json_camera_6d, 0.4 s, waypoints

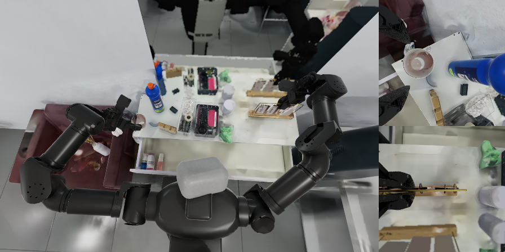R 513 -111 993, -17 34 93, 6 -94 35, 4. L -310 -25 983, 23 -1 97, 84 51 -19, 92. Camera 1018, 0 -36 -93
{"right": {"position": [0.513, -0.111, 0.993], "rotation": [-0.984, -0.111, -0.139, 0.056, -0.935, 0.350], "gripper": 0.004}, "left": {"position": [-0.310, -0.025, 0.983], "rotation": [0.499, -0.858, -0.126, 0.837, 0.514, -0.188], "gripper": 0.092}}

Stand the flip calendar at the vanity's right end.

{"right": {"position": [0.515, -0.106, 1.000], "rotation": [-0.981, -0.122, -0.150, 0.061, -0.931, 0.359], "gripper": 0.030}, "left": {"position": [-0.310, -0.025, 0.984], "rotation": [0.496, -0.860, -0.123, 0.838, 0.511, -0.191], "gripper": 0.092}}
